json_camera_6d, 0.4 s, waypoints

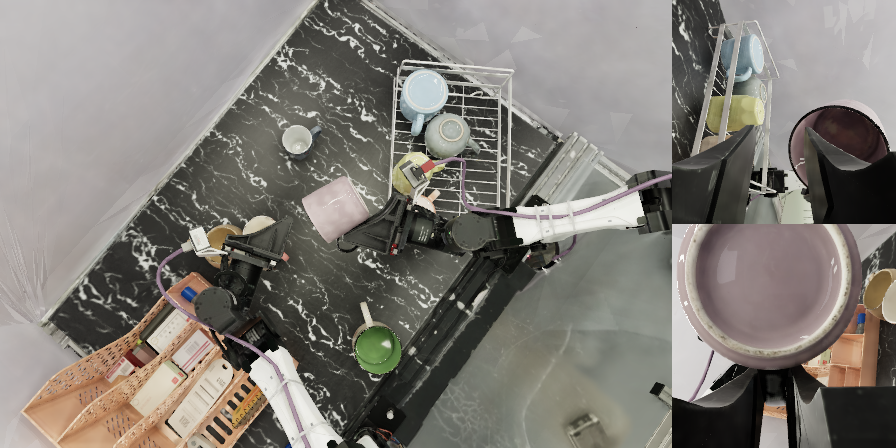R 27 15 760, -97 -25 0, 6 -21 98, 14. L -97 -2 790, 28 -94 20, 22 -14 -96, 32. Camera 1057, 0 -13 -99
{"right": {"position": [0.027, 0.015, 0.760], "rotation": [0.245, -0.944, -0.221, 0.055, -0.214, 0.975], "gripper": 0.014}, "left": {"position": [-0.097, -0.002, 0.790], "rotation": [-0.933, -0.316, -0.171, 0.224, -0.141, -0.964], "gripper": 0.032}}

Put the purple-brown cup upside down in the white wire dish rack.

{"right": {"position": [0.063, 0.025, 0.738], "rotation": [-0.030, -0.790, -0.613, 0.153, -0.609, 0.778], "gripper": 0.000}, "left": {"position": [-0.038, 0.059, 0.814], "rotation": [-0.735, -0.552, -0.393, 0.593, -0.242, -0.768], "gripper": 0.032}}
